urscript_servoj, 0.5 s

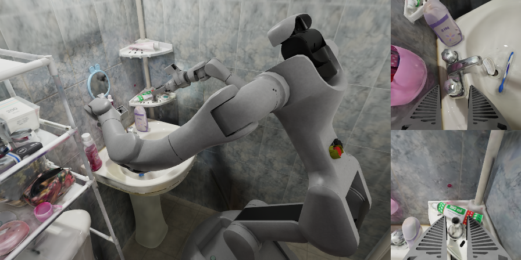R joints -21 -20 -15 -98 25 -60 0, 787 -147 198, 84 24 -49, 30 -95 4, 45. L joints 5 39 43 -77 13 20 -60, 710 176 79, 43 -36 -83, -90 -13 -41, 65. Base. Camera -209 632 775, 55 -62 -56, -75 -66 0
servoj([-0.3641, -0.3426, -0.2568, -1.7111, 0.4436, -1.0490, -0.0064]) # right
rq_move(160) # right
servoj([0.0870, 0.6841, 0.7532, -1.3418, 0.2348, 0.3464, -1.0521]) # left
rq_move(117) # left
set_base([0.000, 0.000, 0.0000])

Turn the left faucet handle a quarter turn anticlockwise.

servoj([-0.7744, -0.3548, -0.1504, -2.1151, 0.4274, -0.8885, -0.1327]) # right
rq_move(156) # right
servoj([0.0099, 0.6026, 0.8429, -1.1394, 0.2167, 0.2686, -0.9866]) # left
rq_move(135) # left
set_base([0.000, 0.000, -0.0003])
